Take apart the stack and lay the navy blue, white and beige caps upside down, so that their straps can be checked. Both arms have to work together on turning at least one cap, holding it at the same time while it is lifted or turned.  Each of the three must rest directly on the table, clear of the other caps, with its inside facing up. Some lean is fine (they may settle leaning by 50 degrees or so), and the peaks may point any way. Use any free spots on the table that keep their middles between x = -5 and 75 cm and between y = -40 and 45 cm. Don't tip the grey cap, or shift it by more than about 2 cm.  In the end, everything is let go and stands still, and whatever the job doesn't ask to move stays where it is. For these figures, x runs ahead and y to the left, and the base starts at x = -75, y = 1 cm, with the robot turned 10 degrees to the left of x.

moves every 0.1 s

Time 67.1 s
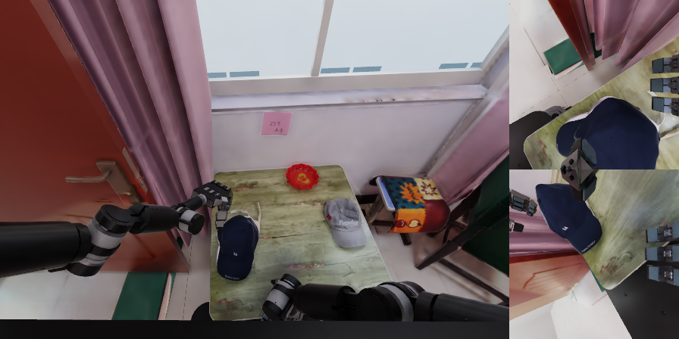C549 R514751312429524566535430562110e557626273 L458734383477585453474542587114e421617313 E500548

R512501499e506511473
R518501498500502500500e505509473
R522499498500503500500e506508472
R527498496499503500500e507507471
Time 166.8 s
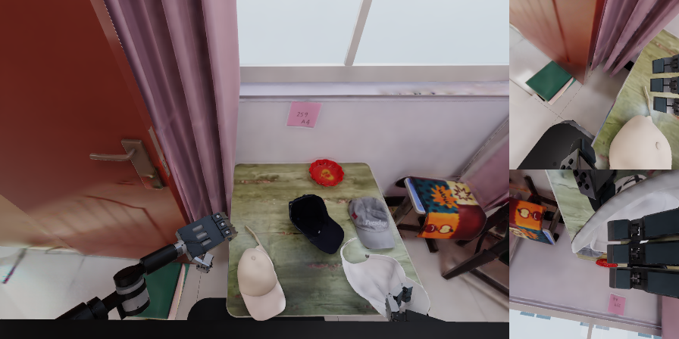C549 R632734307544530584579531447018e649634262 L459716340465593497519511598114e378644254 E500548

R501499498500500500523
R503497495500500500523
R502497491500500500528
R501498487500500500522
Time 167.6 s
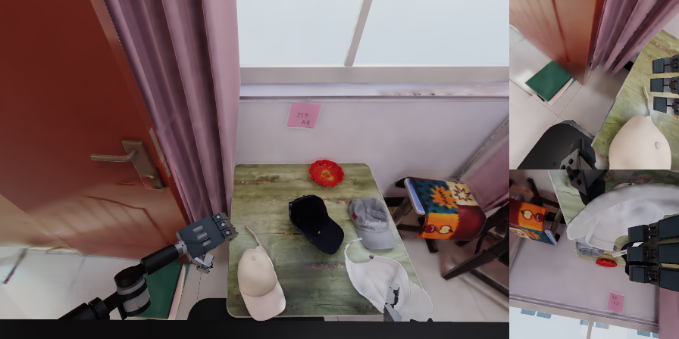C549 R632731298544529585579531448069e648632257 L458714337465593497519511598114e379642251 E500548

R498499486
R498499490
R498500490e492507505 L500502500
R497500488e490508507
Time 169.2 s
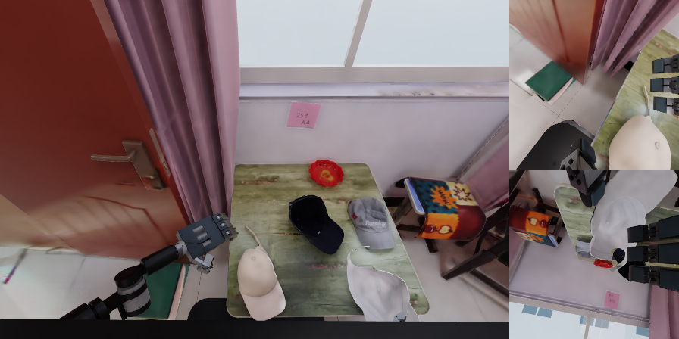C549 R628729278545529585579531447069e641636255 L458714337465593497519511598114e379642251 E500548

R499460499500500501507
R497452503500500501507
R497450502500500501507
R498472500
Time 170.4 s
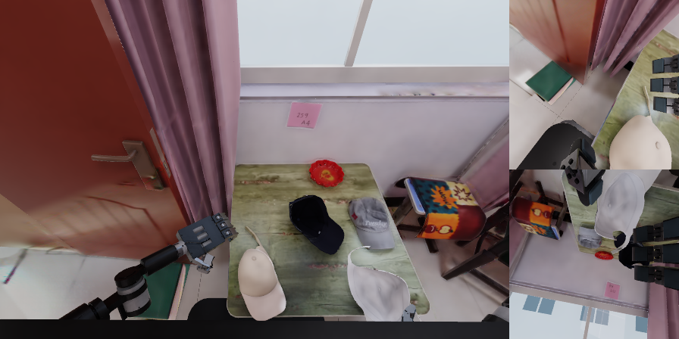C549 R628707277544529585579531448081e630638273 L458714337465593497519511598114e378642251 E500548

B495517483
B495518480
B494518479
B494518479
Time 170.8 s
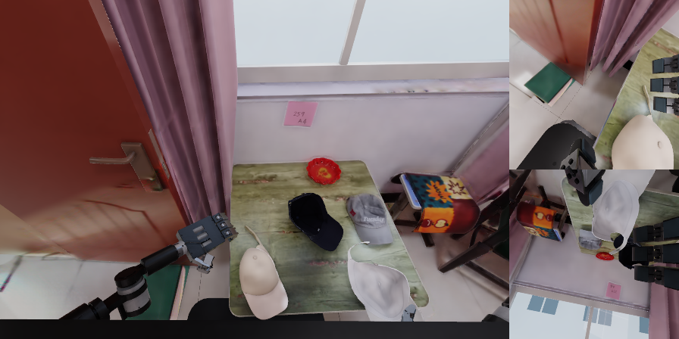C549 R625709274546529584579531447081e628640270 L456716337465593497520511597114e376644252 E500548

B495517479
B495517479
B495517479
B495517479
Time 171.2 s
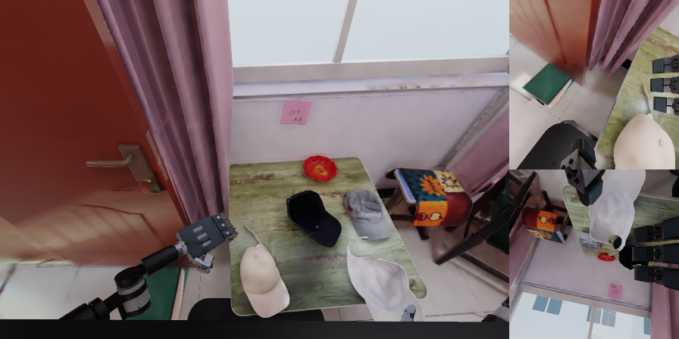C549 R628708273545529584579531447081e630638270 L459715336465593497520511597114e378643250 E500548

B494518479
B495513484
B497508490
B498504494
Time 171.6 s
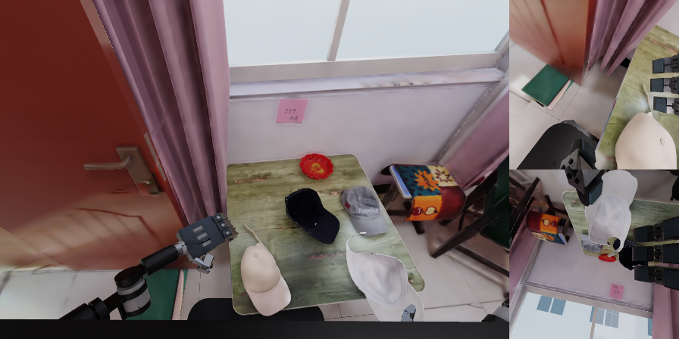C549 R627711277545529584579531447081e630642273 L457718338465593497520511597114e377646253 E500548

hold
hold
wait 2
R499501499e499501500
R498503498498498500500e497501501
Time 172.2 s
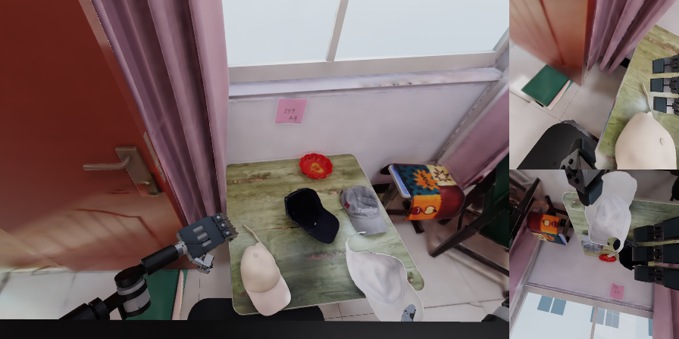C549 R627711277545529584579531447081e630642273 L457718338465593497520511597114e377646253 E500548

R496506496496496500500e495501501
R493509494496493500500e493502501
R491512492494491499500e491502501
R490514490493490499500e488503502
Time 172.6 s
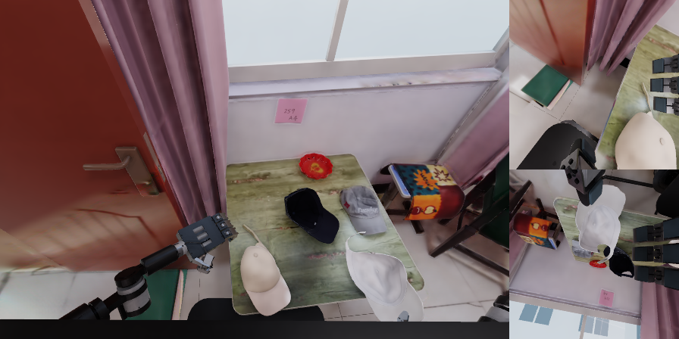C549 R624715275537535586584527453081e627642274 L457718338465593497520511597114e377646253 E500548

R489516489492488499500e487503500
R489518488491486498500e484503501
R489519487490485497500e482503500
R488520486490484497500e480503500
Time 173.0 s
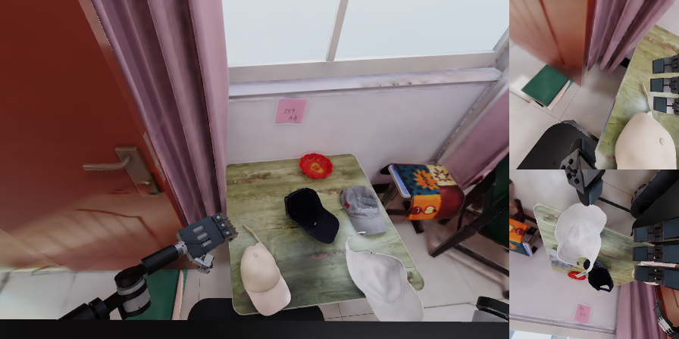C549 R619724268519549585594518469081e619643274 L457718338465593497520511597114e377646253 E500548

R488520487490482497500e479503499
R489520488490481495500e477503499
R490521489491481494500e475502498
R490521491492480494500e475502496
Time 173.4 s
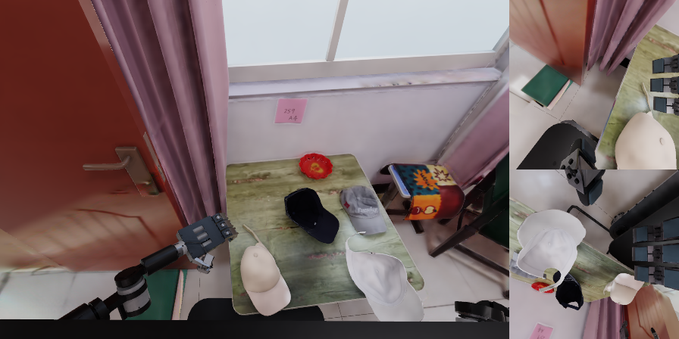C549 R615733264499561579600507495081e609644274 L457718338465593497520511597114e377646253 E500548

R489520495493479493500e473501496
R489520499494478492500e471500495
R487519503495479492500e471499494
R486518507497479491500e471499492
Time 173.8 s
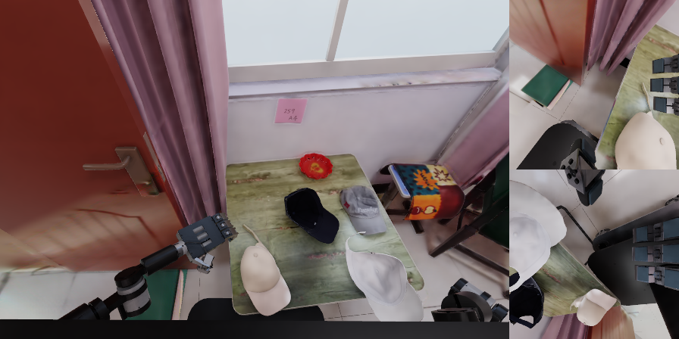C549 R611741264484570570596495526081e597644271 L457718338465593497520511597114e377646253 E500548

R483517512499478491500e470498491
R480516516501479491500e471497490
R477514519503480491500e472496489
R472512522504480492500e473495488
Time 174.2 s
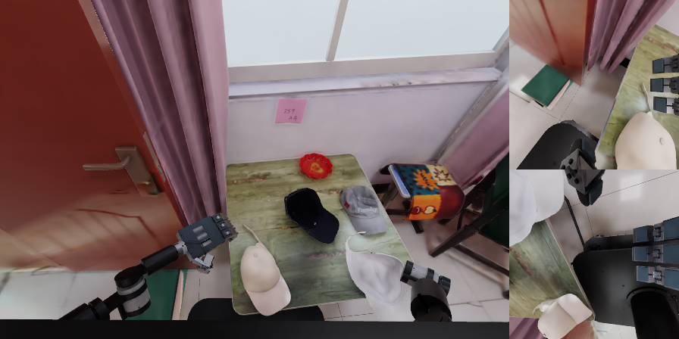C549 R602748271474572564582481554081e585642267 L457718338465593497520511597114e377646253 E500548

R467510525506481493500e474494488
R463508527508482494500e475494487
R460505528509483494500e476493486
R456502528510484495500e478493486
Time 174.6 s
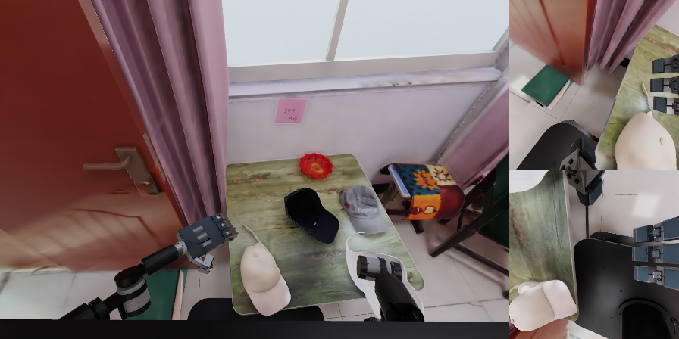C549 R587750284465568565562465570081e574640262 L457718338465593497520511597114e377646253 E500548

R453499526510485496500e479493486
R450496525511486497500e481492487
R449494523511487498500e483492487
R449492521511489500500e485493488
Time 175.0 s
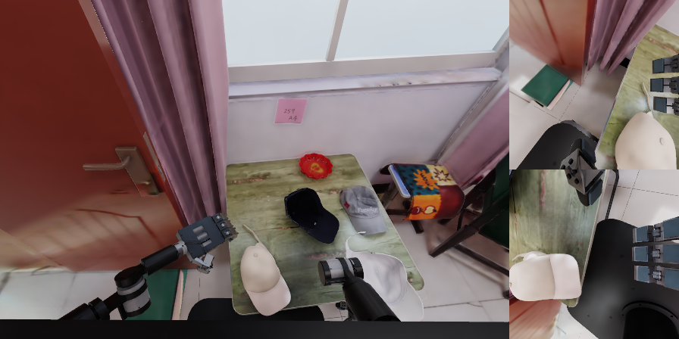C549 R566748295455559567546451574081e566636256 L457718338465593497520511597114e377646253 E500548

R451490518510490500500e486493488
R453489515510491500500e488493489
R455488513510492501500e489494489
R459488510509493502500e491495490
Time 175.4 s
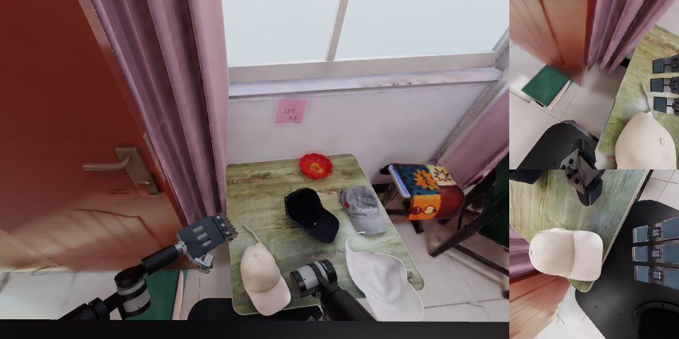C549 R549744302447549569537440571081e561634252 L457718338465593497520511597114e377646253 E500548

R464489507507494502500e492495492
R470490505506495501500e494496494
R476491504505496501500e496497495
R483494502503498501500e497498497
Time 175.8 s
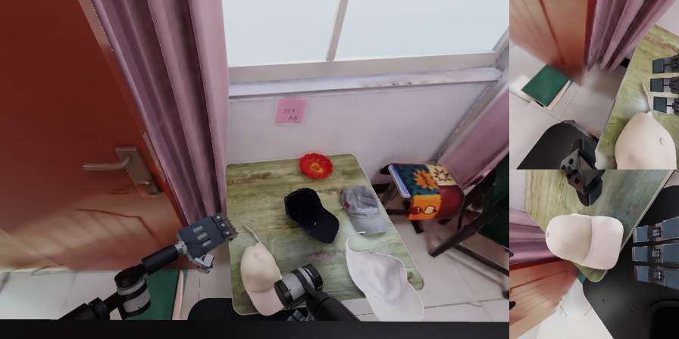C549 R535739304441541569533434567081e559632249 L457718338465593497520511597114e377646253 E500548

R490497501e498499498
R496499500e499500499
hold
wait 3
R496503500503500502508 L505503503497498499500
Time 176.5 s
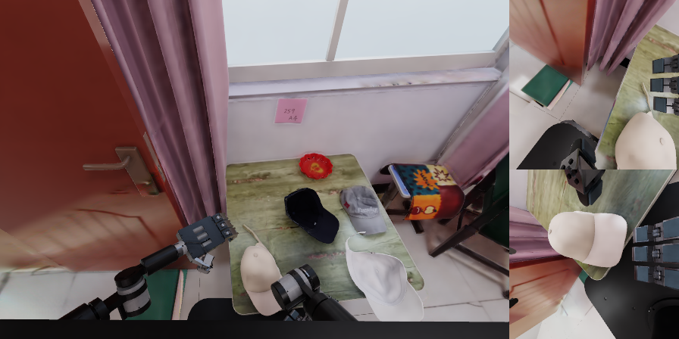C549 R533739305441540570534433566084e558632248 L457719338465594496519512597114e378646254 E500548

R493506500506501503508 L510505505493496498500
R492507499506502502500 L512504506492496498500
R493506499506501502500 L510504506494496498500
R493506500506501502509e508505492 L510504507493496498500
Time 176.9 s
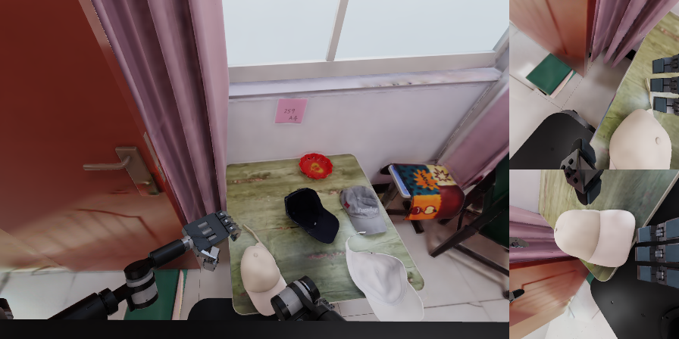C549 R529741305441531575538429559092e560632245 L462721340469593483514522597114e379646261 E500548

R492507500506502502509e509506494 L512505506492496498500e501499526
R492507499506501503500 L511505507492496499500
R493506500505501502500 L511504506492495498500
R494506500505501502508 L510504506493496498500
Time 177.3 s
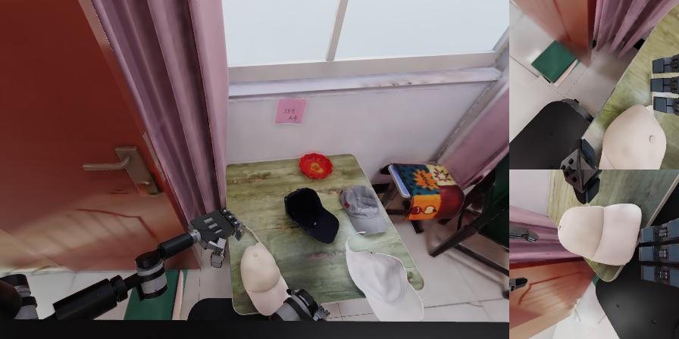C549 R525744305442522578542426552099e562634242 L467723342473591470508533594114e381645271 E500548

R493506500507501502508 L511504506492496498500
R493507500507502502500 L512504507492495498500
R493506499505501502500 L510504507493496498500
R495503502 L510505505493496498500
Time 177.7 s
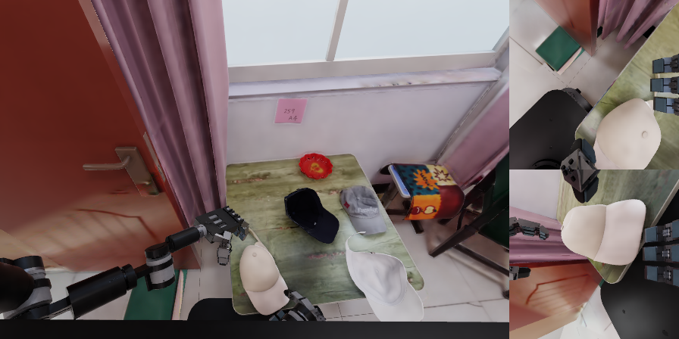C549 R523746305444514581545423545103e563634242 L471725345478588457503544590114e384643280 E500548

R496501506 L511506506493496498500
R497500507 L512506506492496498500e510493523
R497500507 L512505506492496498500e510492523
R498501503 L506503505497499500500
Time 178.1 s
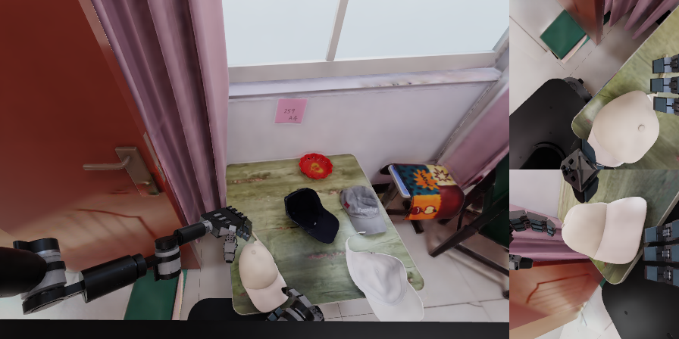C549 R521746307443514581545422545103e562634244 L476727347483583447500554584114e389641287 E500548

R499500502 L505506501499499500500
L504512499499499500500
R499500502 L506512498498499499500
R499500502 L506513497
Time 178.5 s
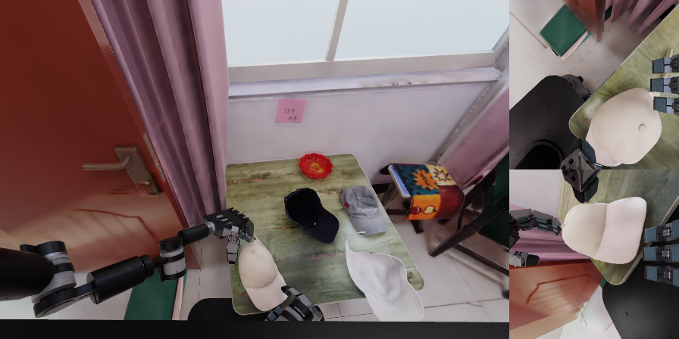C549 R521746308443514581545422544103e562634245 L478732347484582445499556583114e395642286 E500548

R499500502 L506513498498499499500
R499500502 L506513498
R499500502 L506512499498499500500
L504508498
